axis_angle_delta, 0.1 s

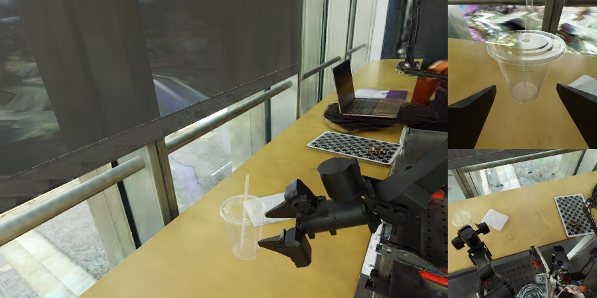R 570 193 73, 87 29 -39, 32 -95 1, 85. Camera 353 596 473, 56 -72 -41, -81 -58 -9

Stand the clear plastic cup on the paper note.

position: 2.5 1.0 -1.1; rotation: -0.72 0.42 -0.55 0.4; gripper: 8.6
